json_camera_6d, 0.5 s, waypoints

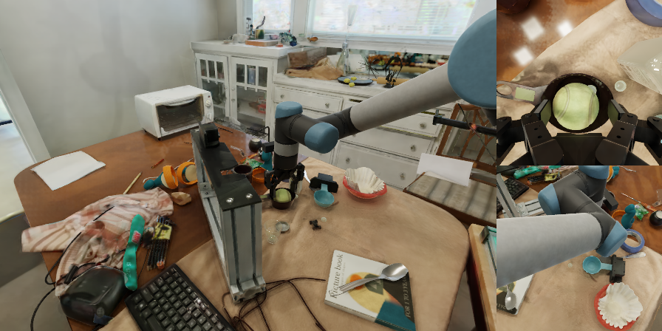R 120 88 867, 2 86 51, 93 -20 31, 68. Camera 579, -2 -86 -51
{"arm": {"position": [0.120, 0.088, 0.867], "rotation": [-0.369, -0.470, 0.802, 0.929, -0.204, 0.309], "gripper": 0.068}}

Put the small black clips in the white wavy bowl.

{"arm": {"position": [0.119, 0.046, 0.843], "rotation": [-0.372, -0.470, 0.800, 0.928, -0.206, 0.311], "gripper": 0.040}}
